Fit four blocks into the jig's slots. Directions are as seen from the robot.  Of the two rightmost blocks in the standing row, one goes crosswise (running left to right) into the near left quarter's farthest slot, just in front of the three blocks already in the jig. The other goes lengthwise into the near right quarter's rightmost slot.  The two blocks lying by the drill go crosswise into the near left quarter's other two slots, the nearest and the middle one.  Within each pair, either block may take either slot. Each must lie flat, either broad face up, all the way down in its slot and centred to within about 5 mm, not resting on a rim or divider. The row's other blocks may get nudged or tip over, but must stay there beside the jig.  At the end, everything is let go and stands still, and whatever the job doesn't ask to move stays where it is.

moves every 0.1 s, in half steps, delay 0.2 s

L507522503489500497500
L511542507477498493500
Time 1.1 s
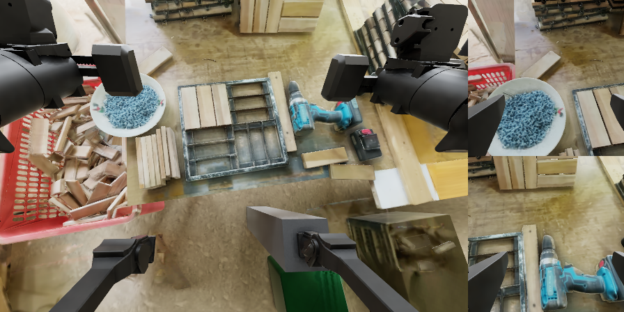C576 R565565309499565576600499502086 L450565307498563577600500502087

L520572506460496490490
L525590503448494488490
L527598495443494489494
L526594488441492490495
L528588480443490491493
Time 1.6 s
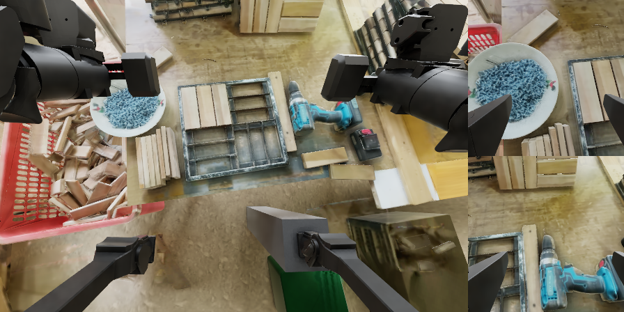C576 R565565309499565576600499502086 L455580308501584555600495506073

L527584476443490496495
L526574470445490499493
L522566467446488501500
L516546476461490501500
L511528484474494500500
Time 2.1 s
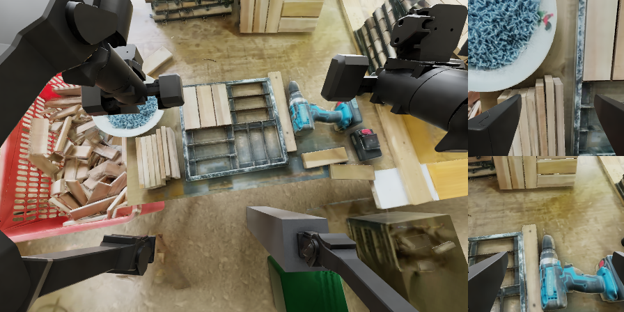C576 R565565309499565576600499502086 L461601302502600508599497517057

L505512492490498499500
L501502497
hold
hold
hold
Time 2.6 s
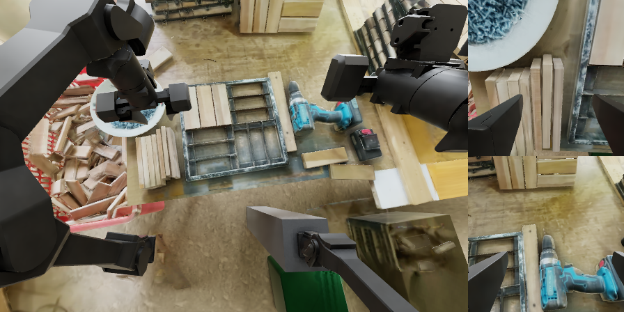C576 R565565309499565576600499502086 L463607298501600492598500521057

hold
L503514508500500500487
L502530515500502500487
L502540518500502500485
L500540519500502500493
L500538519500502500482
L503538519
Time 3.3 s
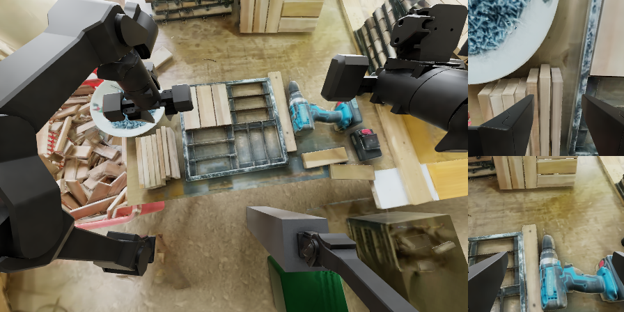C576 R565565309499565576600499502086 L463612301501600493598500520031

L502536511498502501493
L499536503498500501509
L500534500
L500534500
L501522490
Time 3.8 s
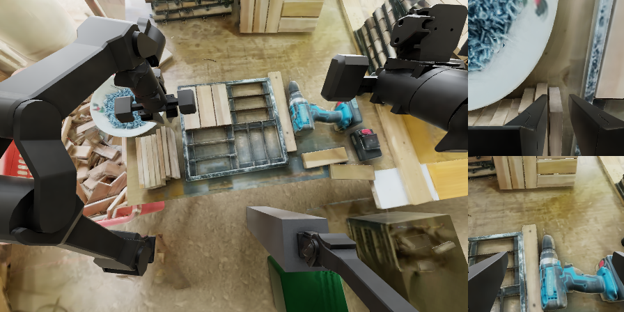C576 R565565309499565576600499502086 L463621304501600492598500519019

L503508479
L504502476
L504502476
L504502476
L504502476
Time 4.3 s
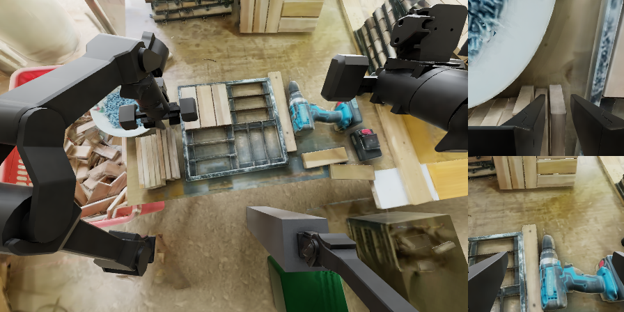C576 R565565309499565576600499502086 L464624300501600492598500519021

L504504476
L506502475
L501502487500498500480
L500502500500496500480
L499500503500498500491
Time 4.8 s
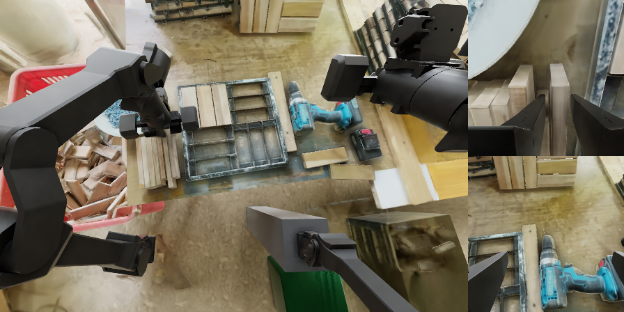C576 R565565309499565576600499502086 L465625295501600492598501519015

L498500501500498500492
L500500500500500500492
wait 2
L500482500
L500462500
L501434502
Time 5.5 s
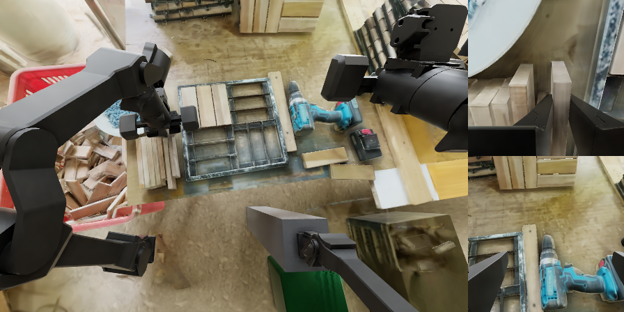C576 R565565309499565576600499502086 L465624295501600493598501520009

L501414502
R477502505495488496500 L509426504521492484492
R455502512490478495500 L518446505542486469492
R420506515484460489495 L525462510554482459492
R394506515480448487495 L528462511558480457492
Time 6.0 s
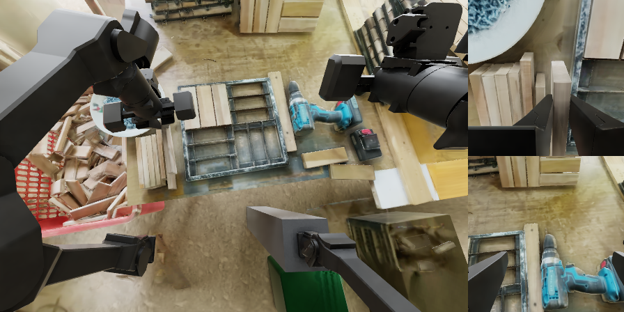C576 R562566310496567574600498507086 L466608296507600501597493523009

R379510507479442485495 L528464511557480455492
R380512500480442487500 L528464511557480455492
R379516491480442487494 L527464509557480455492
R380518486480440487500 L527462509558480457492
R381520473483440487495 L524462508558480457492
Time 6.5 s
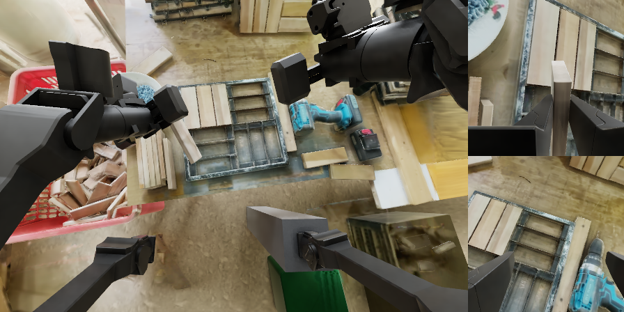C576 R536569312474580554586494551075 L473600299537577551580446524009

R383520465484440489500 L524462508559480455492
R391522458484444489495 L523464507555480456492
R395522453485446491500 L523462507553482457492
R424516463490460495500 L515472505540486470492
R451512474493472497500 L510482501528490480492
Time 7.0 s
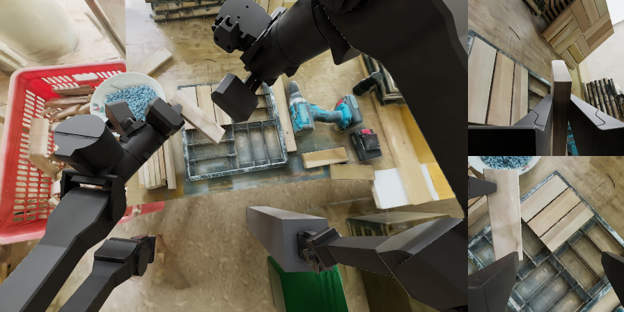C576 R507574304462590523549498587068 L479591302544526586550414500009

R479504489496488498500 L504492502512494493492
R492500495
hold
hold
hold
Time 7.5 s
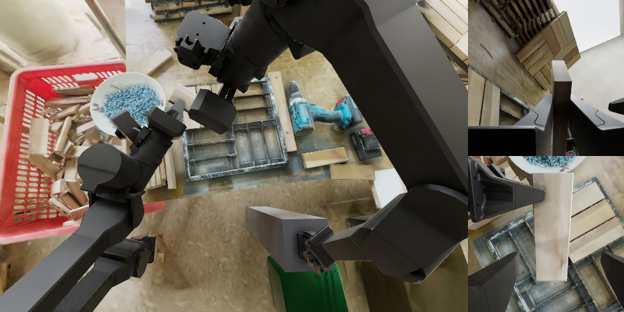C576 R498576299461591511534502594067 L481587302540506591541409489009

hold
R499514498
R501528497
R500552496501500502493
R500564496499500503493
R497566495
R497560495
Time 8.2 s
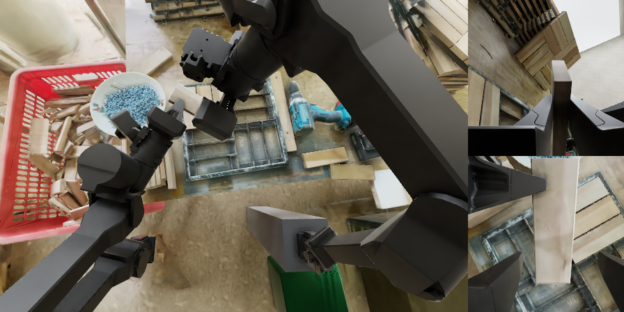C576 R498583298461591512534502594059 L481587302540506591541409488009

R494542499
R491528501
R494510502500500500469
R497504502500500500469
R499500503500500500483
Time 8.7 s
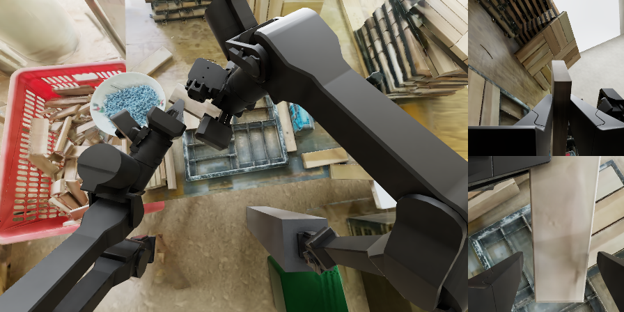C576 R497594297460591512534503594053 L481587302540506591541409488009

R500500500500500500490
R500500500500500500491 L499500498499500498522
R500500500500500500491 L499500498500500500522
L500500500500500500519
hold
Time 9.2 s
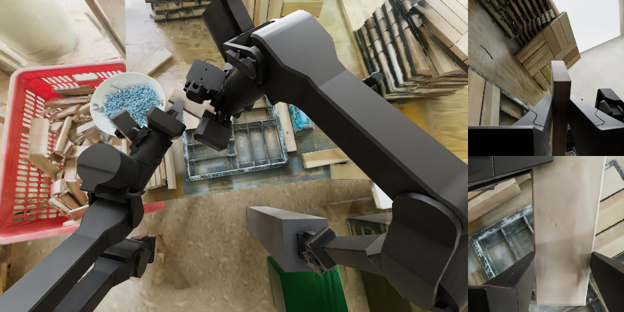C576 R497595297460591511533503594039 L481587302540506591541409488021

hold
hold
hold
L491498486
L483496473
L466508460494500506500
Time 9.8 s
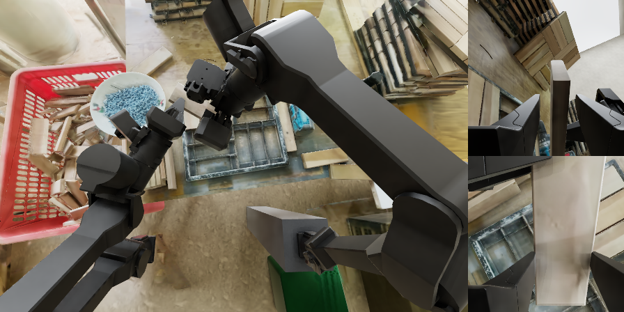C576 R497595297460591511533503594039 L480587302540506591540409488029

L457518454489498512500
L442558464463496535500
L432594474441496556500
R501516502504490491490 L443592446430504558500
R502534503505480482490 L464574414428512548500
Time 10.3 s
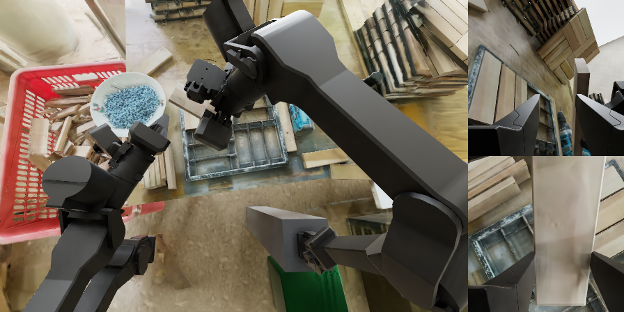C576 R497595297460591511533503594039 L470594293536527589554416504029

R503560505509466466490 L494558393430516546511
R506578506514458455490 L515548389434520553511
R505584504515454453490 L503524385445526563512
R506580506513456454490 L483504383456528568506
R503556505509468466490 L474492414473524555507
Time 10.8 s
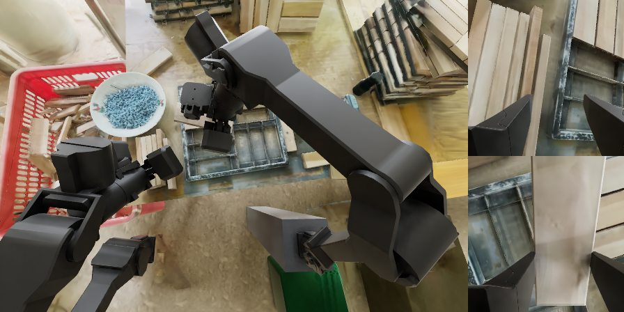C576 R498607298480598510508491599039 L466610270518584551587463531043

R503538505507478477490 L476488447486518537500
R501516502504490491490 L484492479495508518500
R500506500 L497496492499504506500
hold
hold
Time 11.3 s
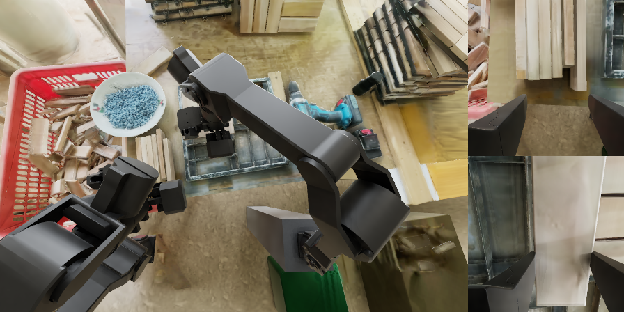C576 R499618299499599513483487598039 L461608254493594533598500519050

hold
hold
R502522499
R504544500
R504542500
R501528502
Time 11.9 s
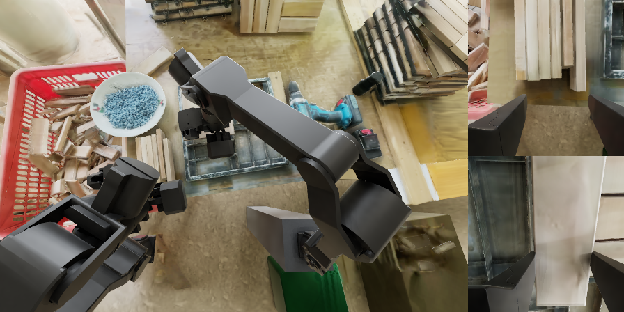C576 R499621298498599513483487598039 L461608254493594534598500519050

R498520501
R500520500
R501514497
R501504497
R500500496
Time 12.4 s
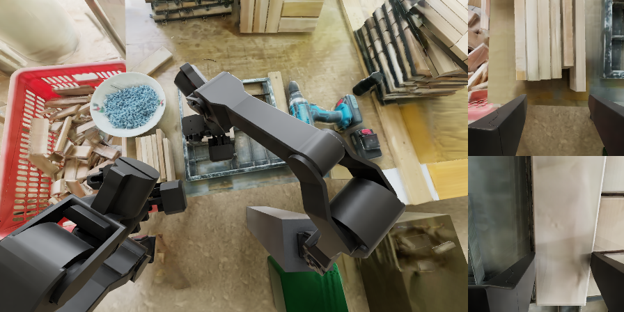C576 R499627298498599513483487598039 L461608254493594534598500519050

R501500494
R500502496
R499502498496500500490
R500502500492500498490
R500502500492500498490
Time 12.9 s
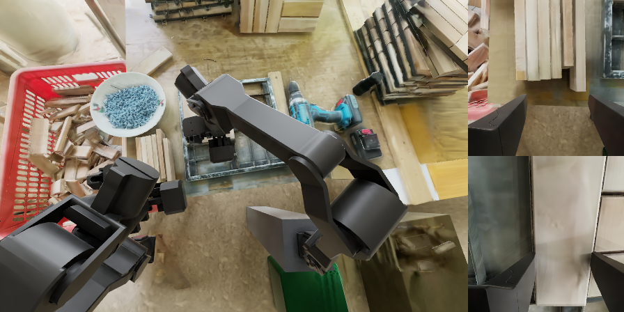C576 R500628298499599513483487598039 L461608254493594534598500519050

R499502498494500499517
R500502500497500499517
R499502498500500500512
hold
hold
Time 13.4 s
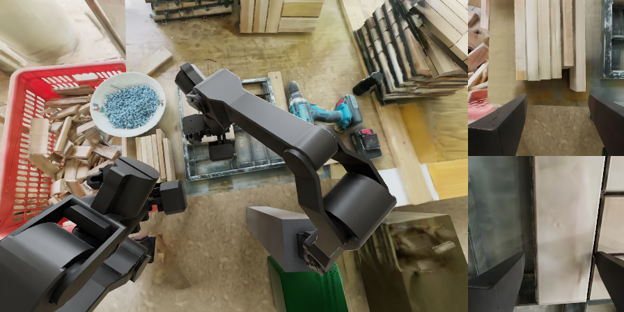C576 R500628298500600509484491598056 L461608254493594534598500519050

hold
hold
R500482500
R500468500
R519442488498514504500
R540424477495526510500
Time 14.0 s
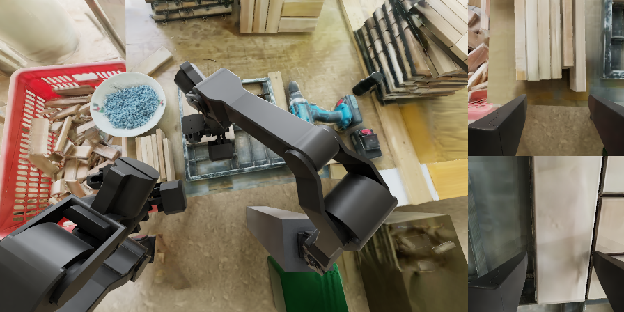C576 R499626298499600509484491598053 L461608254493594534598500519050

R565414464492542517500 L507514507498500501492
R580414454488552519500 L520526516500500500492
R565420457491564523500 L524534520500498500491
R545424467492572524500 L526536522498498501494
R525428472491578527506 L526534522498498501490
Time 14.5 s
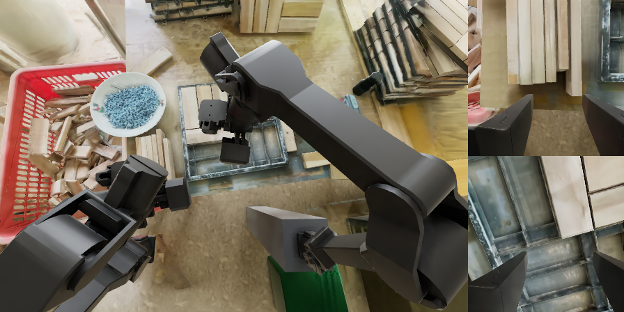C576 R512606291491599506516496599053 L463611256493594534598500519038

R517430475488580529506 L524534520
R515430474486580530507 L515534512
R516430473486578530500 L504536502500500500505
R517432470484574531505 L499536498
R516436469483570530500 L499536498
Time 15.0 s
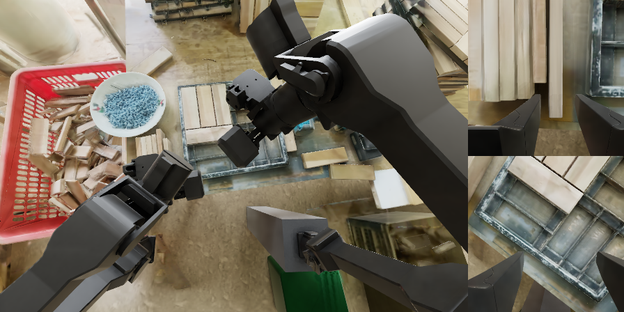C576 R518588284474596510574513566060 L468619260493594534598500520026

R510454475486552523500 L498522501500500500474
R505472482491532515500 L498508501500500500474
R503488493495514508500 L500502500498500501489
R502496499 L500502500498500501492
L500502500500500500492
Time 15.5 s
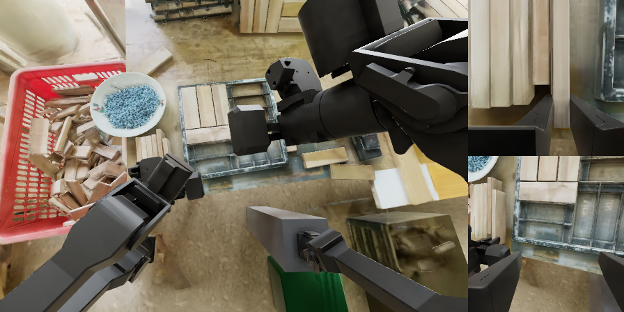C576 R520576279463592516591533524063 L468625261492594534598500521009

L499500498500500500492
hold
L500484500
L500466500
L501436502
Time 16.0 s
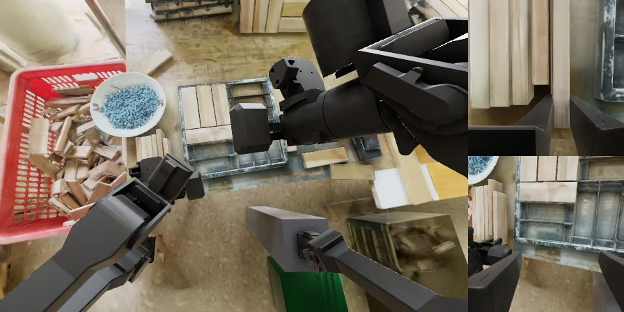C576 R520576278463591516592533523063 L468624260492594533598501520009

L503418501
L529426505508504479492
L557444509517508459492
L579460509520510442492
L589464510523510436492
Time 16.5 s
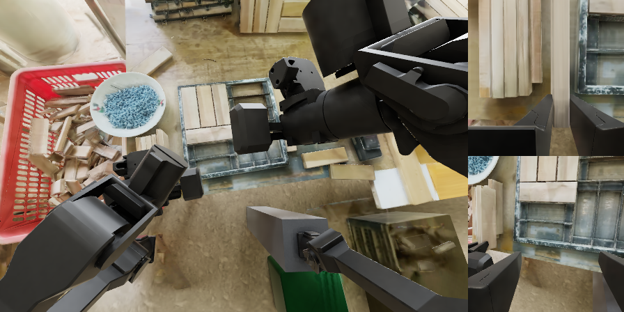C576 R520576279463591516592533523063 L471610261500593536598492519009

L592468511524510433492
L594468510525512435492
L591466509525512435492
L589464510524512433492
L586466509523510436492
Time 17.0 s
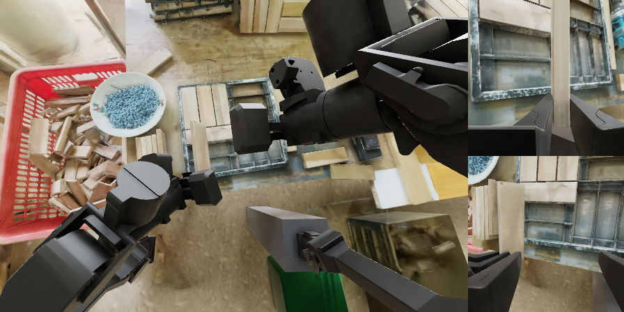C576 R520576278463591516592533523063 L494602264550570551580440504009

L584466509523510438492
L560474505516508454492
L538482504510506470492
L518490503506502487492
L504498500
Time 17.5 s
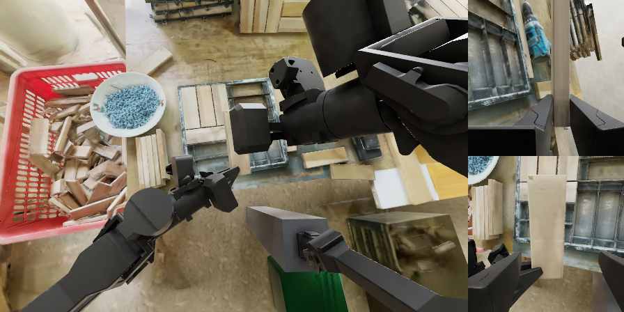C576 R520576278463591516592533523063 L513595267579528555542410486009

hold
hold
hold
hold
R495510503
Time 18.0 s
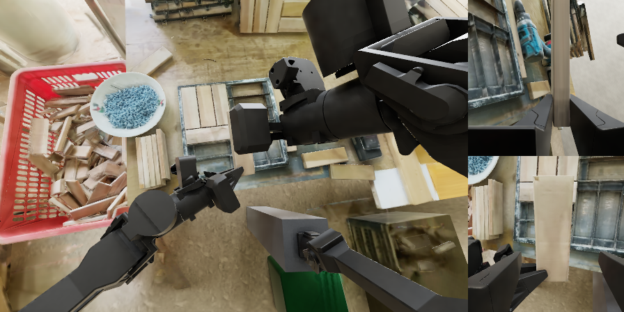C576 R520576278463591516592533523063 L514594266580525555539409485009

R489522505
R480542510500500500495
R472552513500500500495
R472554513500500500493
R477548512
R485536507
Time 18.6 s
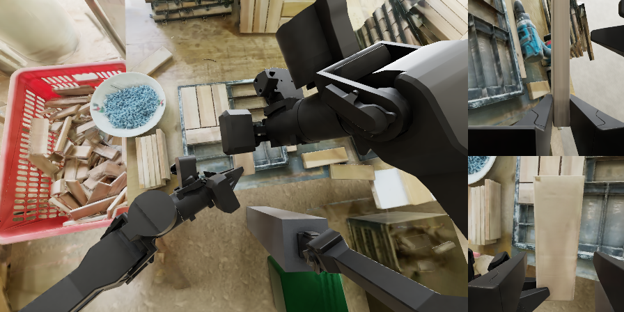C576 R516584280462591516591533524056 L514594266580525555538409484009

R490528504
R495514503500500500476
R499506503499500498476
R502502499499500498487
R502500499500500500490
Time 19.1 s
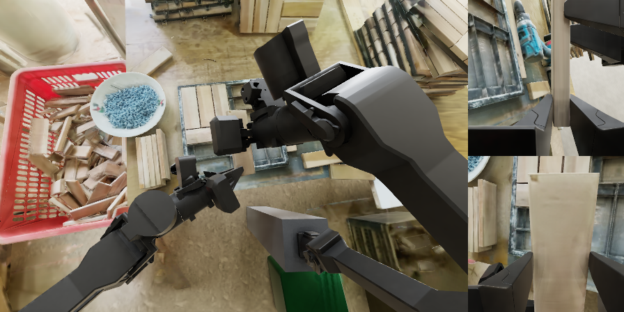C576 R513591282462591516591534524041 L514594266580525555539409484009

R503502501500500500491 L500500500500500500520
R500502500499500498491 L501500502500500500520
L500500500500500500518
hold
hold
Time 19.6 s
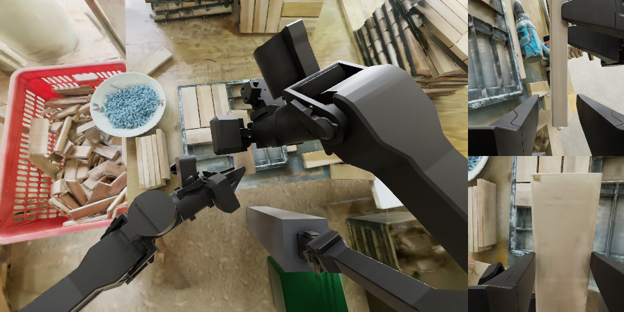C576 R513591282463591516591533523039 L514594266580524555538409484029

hold
hold
L487496494
L473490487
L451492486500498504500
L436490488501494509500
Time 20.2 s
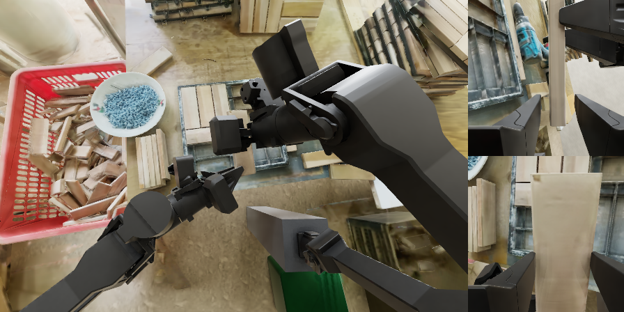C576 R513591282463592516592533524039 L512593266580524555538409484028

R517516508498502497490 L418504531503480531500
R532530517495502492490 L404516570506466551500
R556552529489502483490 L391520578504464559500
R568566537486502478490 L385524565498468560500
R578574541486504474490 L377520545490472559500
